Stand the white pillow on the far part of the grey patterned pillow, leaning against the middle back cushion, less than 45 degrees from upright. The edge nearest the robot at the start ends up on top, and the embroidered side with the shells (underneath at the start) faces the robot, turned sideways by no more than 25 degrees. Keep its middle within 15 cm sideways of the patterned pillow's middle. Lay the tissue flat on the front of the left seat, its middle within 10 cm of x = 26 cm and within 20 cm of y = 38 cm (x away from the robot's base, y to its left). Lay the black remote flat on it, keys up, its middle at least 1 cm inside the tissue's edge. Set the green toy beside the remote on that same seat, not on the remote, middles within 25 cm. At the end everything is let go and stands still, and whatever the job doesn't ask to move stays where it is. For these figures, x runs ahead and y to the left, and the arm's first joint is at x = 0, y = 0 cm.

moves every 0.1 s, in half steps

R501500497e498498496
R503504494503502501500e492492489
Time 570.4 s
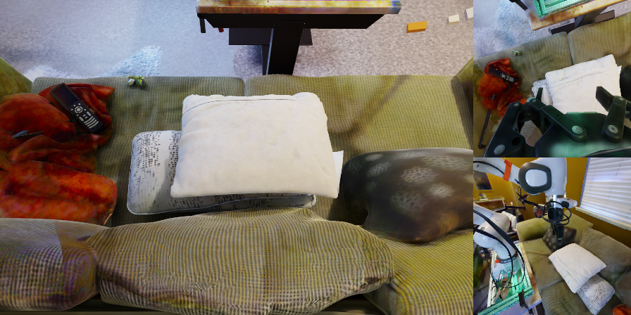C563 R502596426486599503596515475088e555509534

R506508486507502501500e483484473
R509512473513504502500e472476454
R513516460516506505500e461466430
R515518447523508509500e455458404
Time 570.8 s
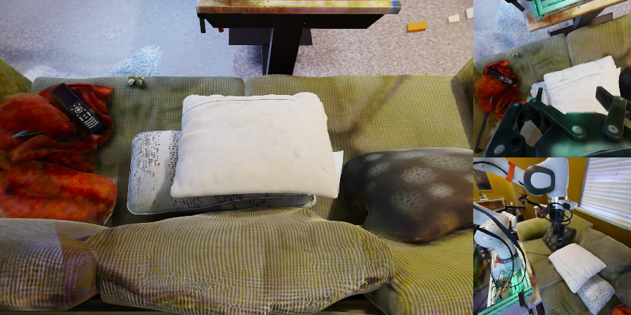C563 R504599423486599507596515475088e552506529

R515524438527510513500e451454379
R519532429532510517500e453456353
R526540419533510521500e459460330
R533550413536510526500e469470311
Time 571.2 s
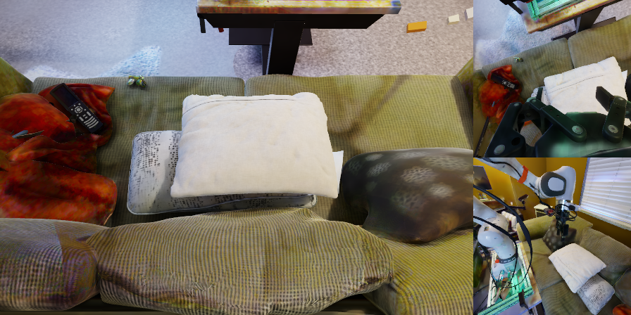C563 R510605414481596519594524474088e546501512

R541562406535510533500e484482292
R550572402535510541500e503498280
R561584401533508546500e525518271
R573596401531506551500e546540268
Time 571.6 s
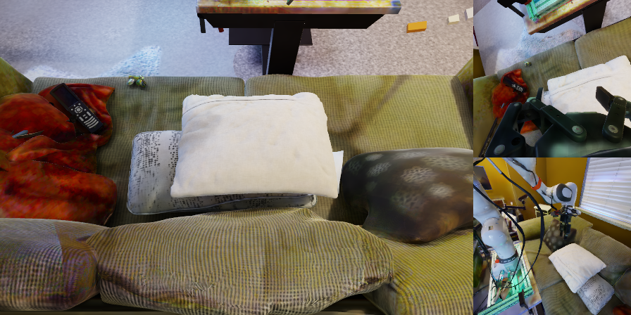C563 R520616402466588533587543475088e546500485

R583610403527502556500e568564271
R591622410521500561500e591586281
R594630417515496567500e618610299
R596636430507492571500e637630321
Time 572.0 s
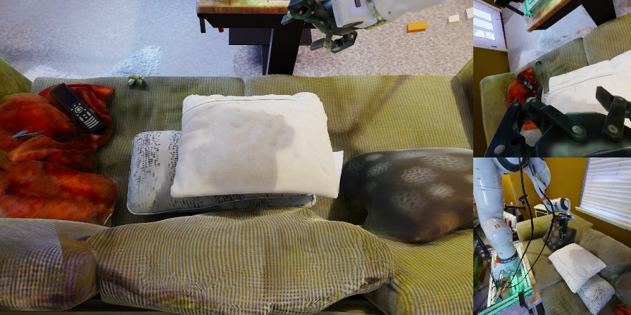C563 R536635392444573540573566482088e558510457

R597642440501488572500e649650348
R596646455494484571500e657666378
R593648467487480570500e659678406
R588646479481476568500e658688436
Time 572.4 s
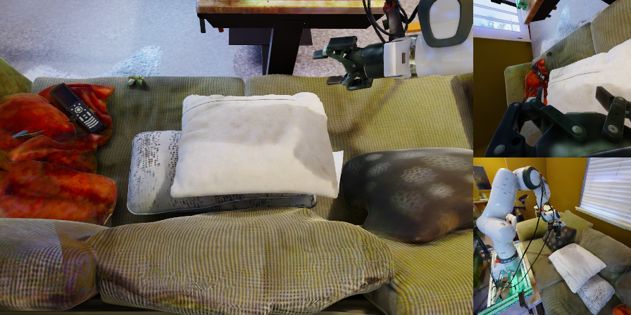C563 R553658390421553533551585485088e579531440

R583644491478472566500e651692464
R574640500473470561500e640694488
R565632507471468558500e624692510
R553624511469466552500e608686525
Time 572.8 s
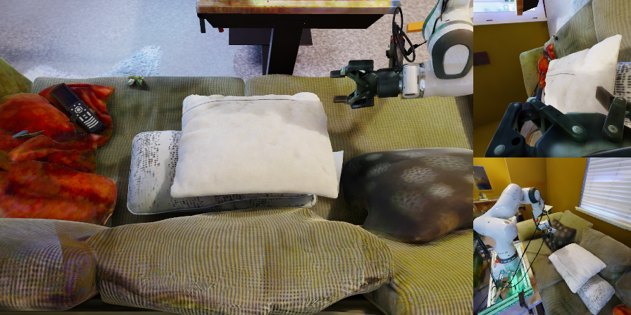C563 R565681394406532515529594481088e599556438

R542612512468466546500e589674537
R532602515468468539500e572660544
R524586512472470533500e555642546
R518572509475472529500e541624544
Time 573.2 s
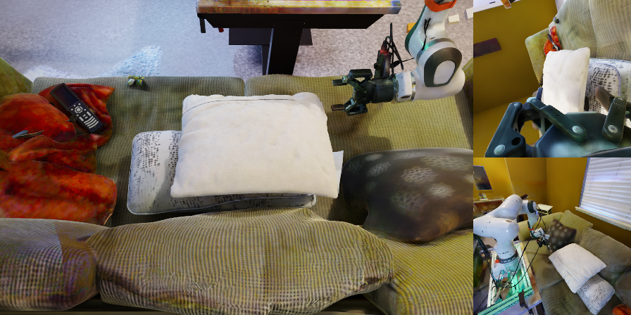C563 R570697400401515496516595472088e610577444

R513556504476476524500e527604540
R511540499481480519500e518580531
R508522494487486514500e511556521
R506506486491492509500e504532512
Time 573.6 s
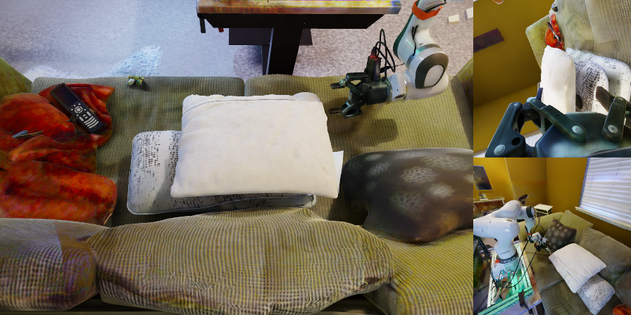C563 R571705403401507486512593466088e614588449

R505496484494496505500
R504490482494498505500
R503488485496498505500
R502490490
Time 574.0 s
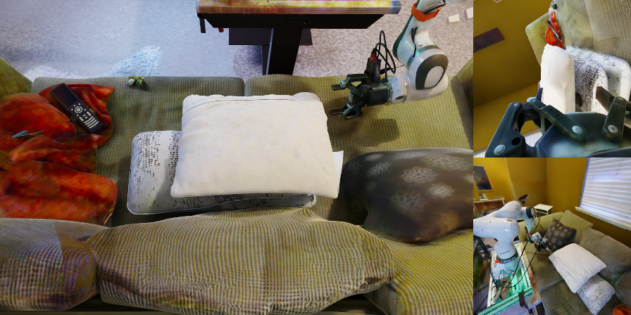C563 R571705402401507485512593465088e614590450

R501492493
R501494493
R500498496
hold
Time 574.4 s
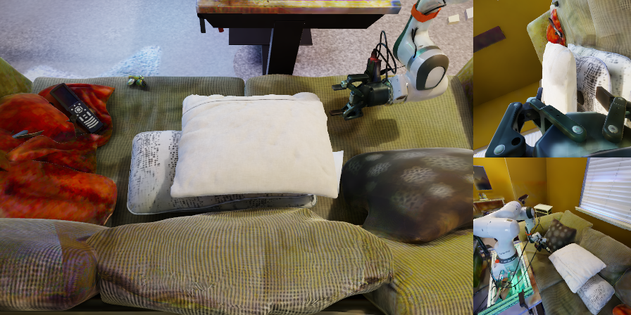C563 R571704401401505484510593464088e614590450

hold
hold
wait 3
R471500497
R449500493
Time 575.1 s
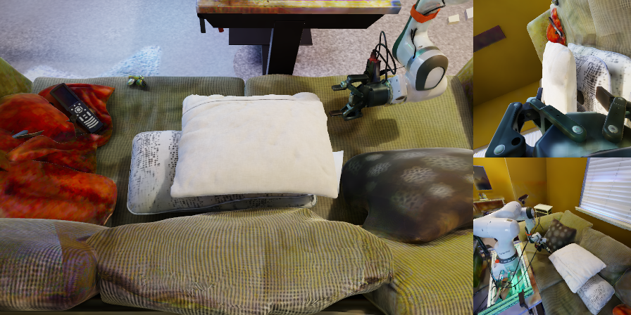C563 R571704400401504484509593464088e614591450

R430502491
R438504494
R444506496
R453504495499500494500
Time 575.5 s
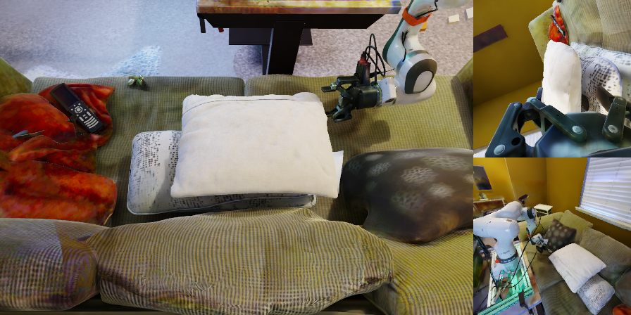C563 R562704399401502484508593463088e612591448

R458504497499500494500
R461502498501500493500
R466500500501500493500
R469500501501500493500
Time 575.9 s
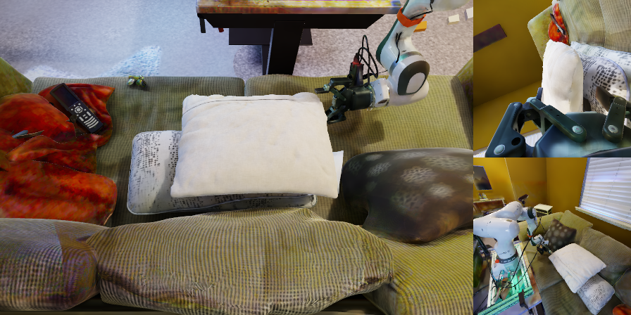C563 R558705398401502484508592463088e612591447

R470498500501500493500
R473498500501502493500
R473496500503502492500
R478496500503502492500
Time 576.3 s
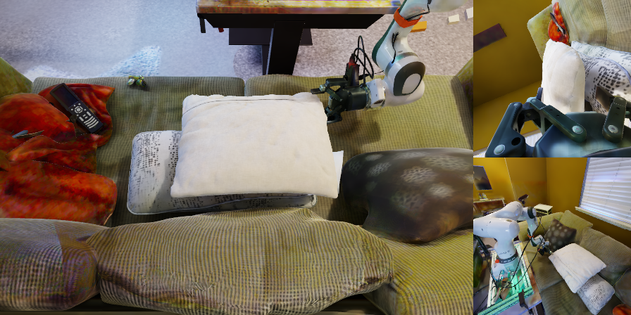C563 R555705398401501483508592462088e611590446

R483496502503502492500
R488496502503502492500
R492496502503502492500
R493494504502502495500
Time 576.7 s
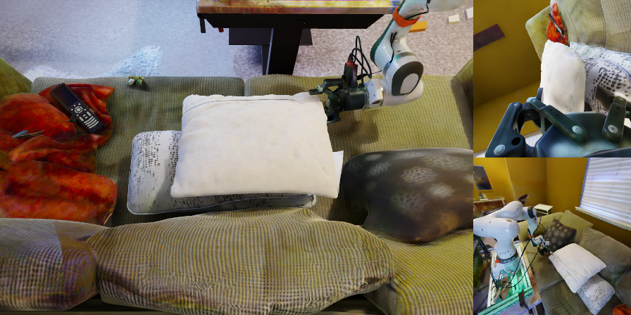C563 R554705397401504484510592463088e611589446

R495492503
R496496502
hold
hold
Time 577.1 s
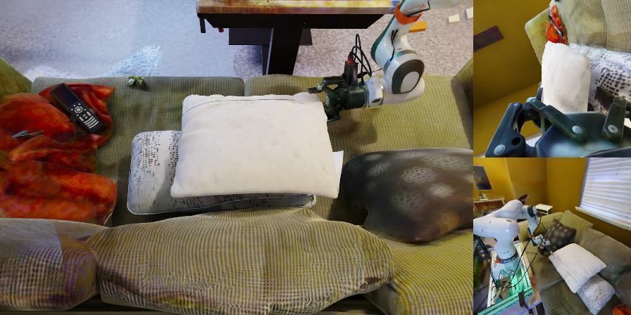C563 R553704398401505484511592463088e611587445

R501504502
hold
hold
R502504499
R502504499
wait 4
R502502499500500500460
R502502499500500500460
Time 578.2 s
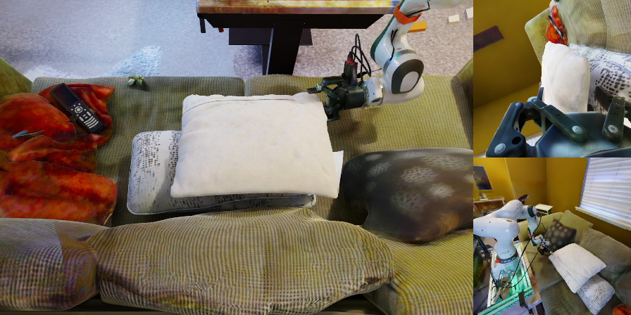C563 R553704398401505484511592463081e611587445

R502502499500500500460
R502502499498500501460
R502500499500500500460
R499498498501500502460
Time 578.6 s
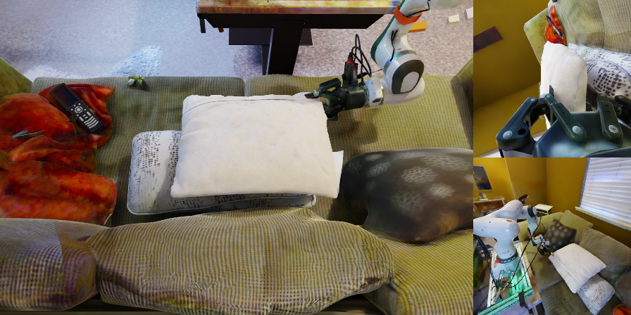C563 R554705398401506484511592462055e611587445

R497496499503500501460
R497494499504500503460
R496466502513500504460
R496438505524502508460
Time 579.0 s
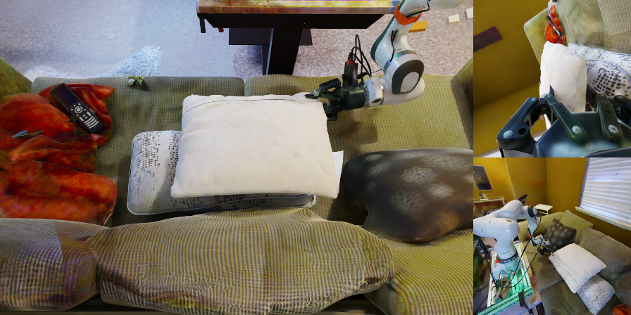C563 R554705398401505484511592463054e611586445

R497398504539502509490
R498368501548502509490
R493346499552500505490
R485334497551500498490
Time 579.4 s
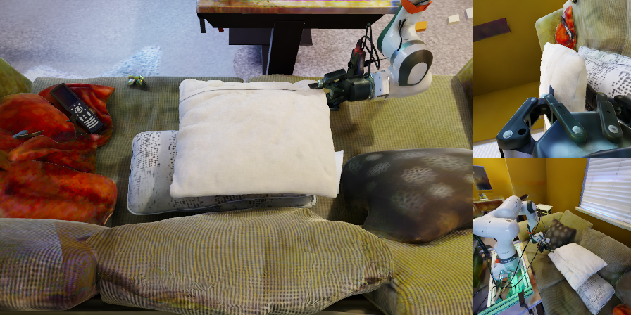C563 R553693399401503486506597477055e611578445

R469330496548498493490
R455328496544498489490
R444332496538496482490
R435336496535496480490
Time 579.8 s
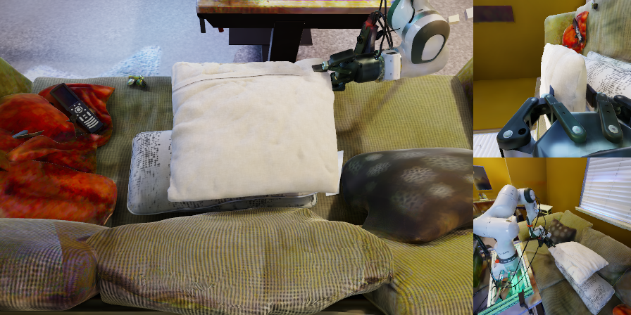C563 R551670398401508486508600501054e605552446

R426340489531498477490
R421342483530498475490
R415348475529498474490
R413352471526498473490
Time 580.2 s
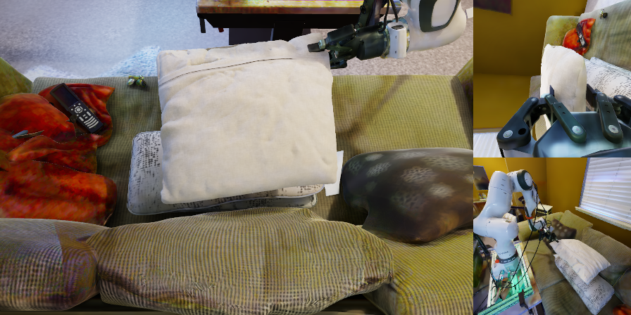C563 R545652396402517488515598515054e593531450

R406358468525496469490
R404364462522496468490
R397372459522494468490
R394378456522492468490
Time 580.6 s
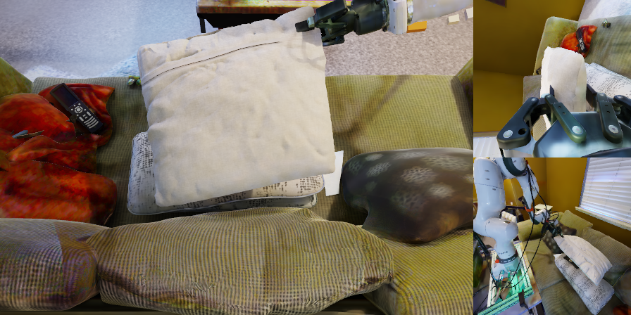C563 R533630392405530491526592530054e573511461

R389386452520490469490
R389394447520488469490
R387402444520486469490
R388408441518486470490
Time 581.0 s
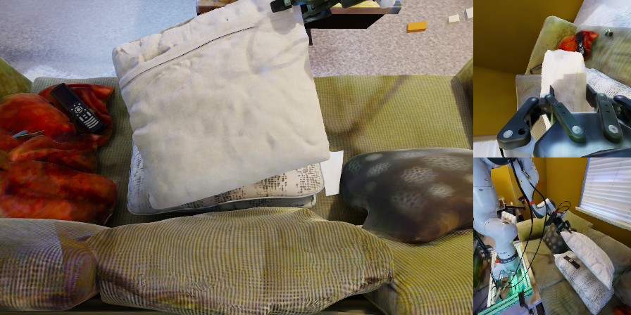C563 R519612387409542495536583542054e555502473

R388416437518484470490
R389420434519484472490
R396420430518482475490
R401418427520482478490
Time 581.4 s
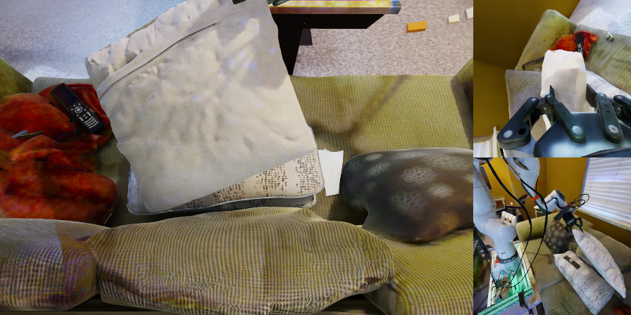C563 R501601380416553496543572555054e544500481

R417422431518482482490
R426428432515484485490
R441434438513488486490
R445442438515490485490
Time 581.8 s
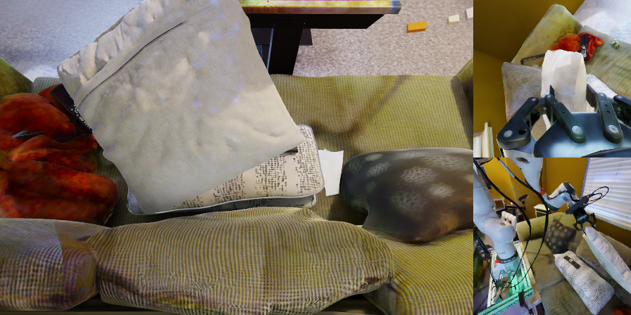C563 R488593373419558496542564564054e541500482

R445446434515490485490
R444450428513490486490
R441454420514488488490
R438454415515488490490
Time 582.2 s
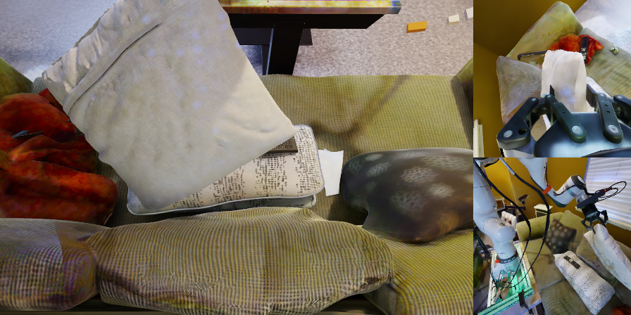C563 R478587366423564499543552574054e542501478

R440456414516488492490
R440458407517486493490
R442460402518486495490
R443460399516484496490
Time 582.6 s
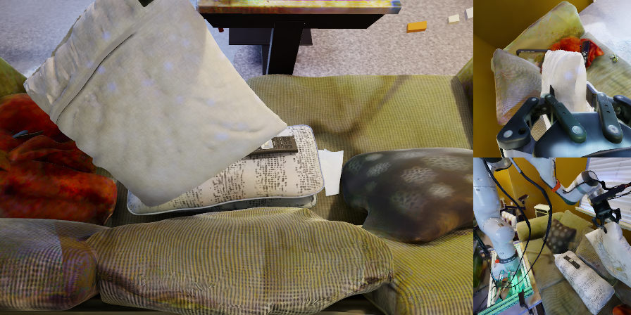C563 R469583358426567502539541582054e545504468

R444464392519482497490
R445466386520480499490
R450468391518480500490
R455474384519478501490
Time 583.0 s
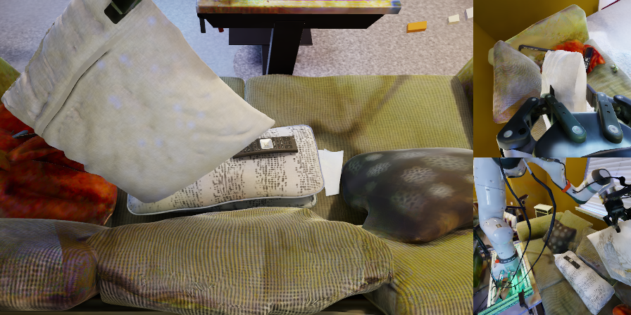C563 R460580347427568504532529590054e547510455

R460478379521476501490
R468480390516478501490
R471484389519476501490
R474488385522474502490
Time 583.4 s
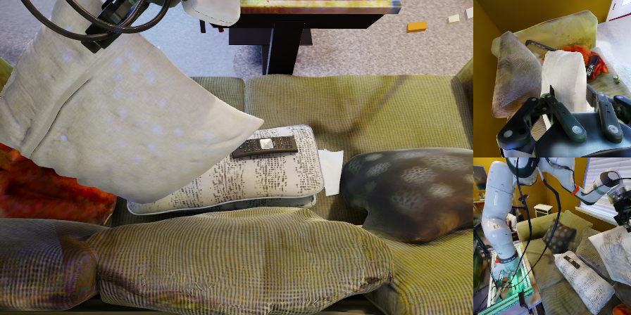C563 R455580335426567504521517596054e546518443

R483486403517480502490
R489492397518478504490
R494498393521474505490
R500494410515480503490
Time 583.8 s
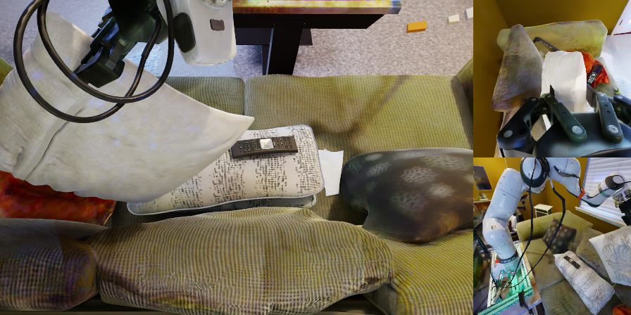C563 R452582324424565503509505599054e544528434

R505504405516478505490
R508508408514476506490
R511508413513478504490
R514510423511480503490
